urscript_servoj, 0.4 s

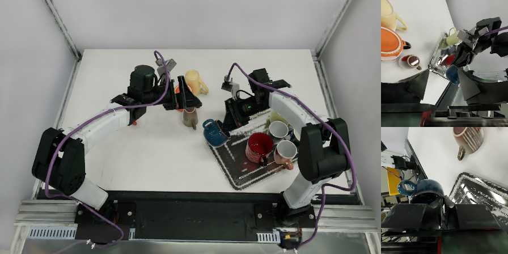R joints 16 96 71 -49 -50 -14, 267 -97 133, -4 79 -61, 58 -48 -66, 7. L joints -26 88 60 3 34 -39, 331 16 198, 41 -82 -39, -41 -55 73, 83. Camera -182 -6 940, 49 3 -87, 2 -100 -2
servoj([0.2788, 1.6764, 1.2309, -0.8565, -0.8809, -0.2397]) # right
rq_move(236) # right
servoj([-0.4623, 1.5339, 1.0465, 0.0566, 0.5858, -0.6723]) # left
rq_move(21) # left

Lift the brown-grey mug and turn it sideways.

servoj([0.3708, 1.5750, 1.1972, -0.9920, -0.6906, -0.5674]) # right
rq_move(255) # right
servoj([-0.5331, 1.6302, 1.2593, -0.3329, 0.3357, -0.4906]) # left
rq_move(26) # left
